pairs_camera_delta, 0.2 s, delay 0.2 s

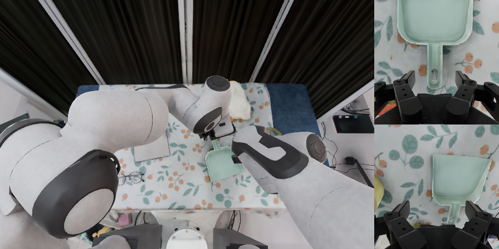R 217 112 776, -25 18 95, -90 32 -30, 85. L 112 47 856, 7 50 86, -95 29 -9, 63. Camera 871, -3 -40 -92

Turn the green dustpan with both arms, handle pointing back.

R: position x=+0 y=+0 z=+0 rotation rx=+0.0 ry=+0.0 rz=+0.0 | L: position x=+2 y=+9 z=+23 rotation rx=+0.4 ry=+0.0 rz=+0.0 grip=-58
